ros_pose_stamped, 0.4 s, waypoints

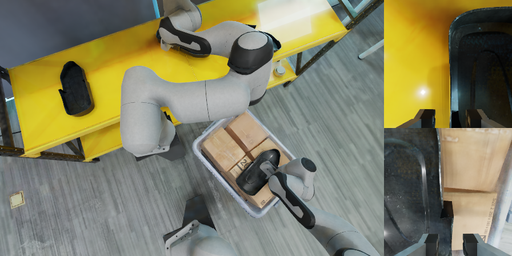R 450 -182 -146, -29 -18 -94, 34 -94 7, 23. L 234 669 85, -9 2 -100, 77 63 -6, 30. Camera 70 33 906, 9 21 -97, 92 -38 0
right_pose: {position: {x: 0.4502, y: -0.1818, z: -0.1455}, orientation: {x: 0.970, y: 0.167, z: -0.163, w: 0.065}}
right_gripper: {position: 0.0230}
left_pose: {position: {x: 0.2336, y: 0.6685, z: 0.0846}, orientation: {x: -0.429, y: -0.902, z: 0.011, w: 0.047}}
left_gripper: {position: 0.0297}

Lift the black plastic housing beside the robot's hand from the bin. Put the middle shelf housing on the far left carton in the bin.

right_pose: {position: {x: 0.4416, y: -0.1887, z: -0.1803}, orientation: {x: 0.971, y: 0.166, z: -0.160, w: 0.064}}
right_gripper: {position: 0.0000}
left_pose: {position: {x: 0.2314, y: 0.6715, z: 0.0483}, orientation: {x: -0.426, y: -0.903, z: 0.008, w: 0.048}}
left_gripper: {position: 0.0000}
